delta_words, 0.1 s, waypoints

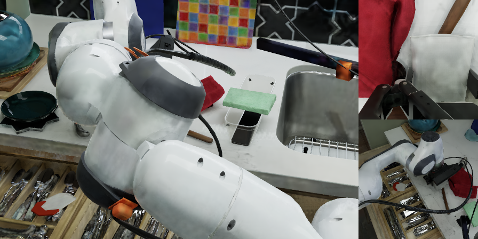R -101 737 1141, 11 98 16, -16 17 -97, 72. Camera 749, 0 55 84, 100 0 0

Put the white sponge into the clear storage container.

R up 10 near 5 tipaway 0 close 40
